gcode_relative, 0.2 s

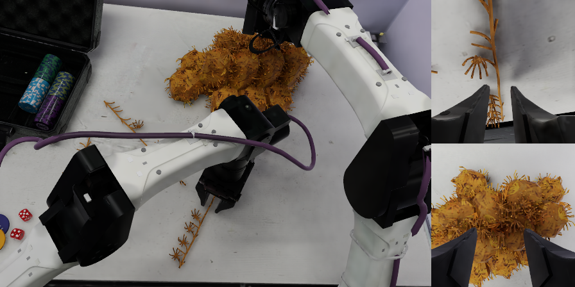R 554 -203 194, 76 -14 -64, -17 -99 2, 55. L 244 -96 23, -1 1 -100, -48 -88 -1, 27. Camera 3 1 717, 47 -14 -87, -5 -99 13

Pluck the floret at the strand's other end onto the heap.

T2 G91 G1 X-0.7 Y1.1 Z-3.5 A0.2 B0.3 C0.0 S28.2
